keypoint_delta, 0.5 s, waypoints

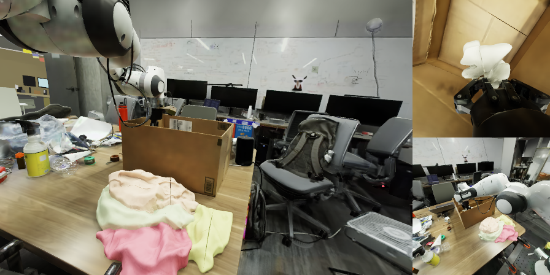R -244 251 823, -2 100 4, 14 5 -99, 27. Camera 412, 2 25 97, 100 -8 0

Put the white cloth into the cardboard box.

R501552504508500480501499534
